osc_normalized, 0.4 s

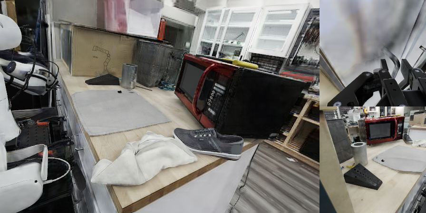R 253 671 -118, 64 57 -52, -63 0 -77, 27. Camera 134 -662 310, 61 70 -37, 78 -60 18

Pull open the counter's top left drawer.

[-0.074, 0.003, -0.002, 0.012, 0.004, 0.005, 1.00]
